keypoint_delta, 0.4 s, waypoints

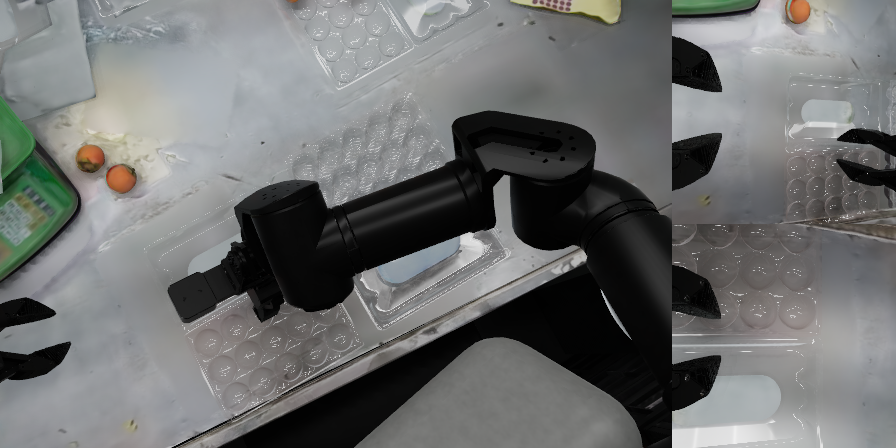R -130 989 91, -23 96 -14, -50 0 87, 37. L -378 882 34, 39 89 23, 51 0 -86, 42. Camera 1025, 0 98 20, 100 0 0

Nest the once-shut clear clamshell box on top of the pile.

R500508499483500534520500469 L500500500503500496498500504
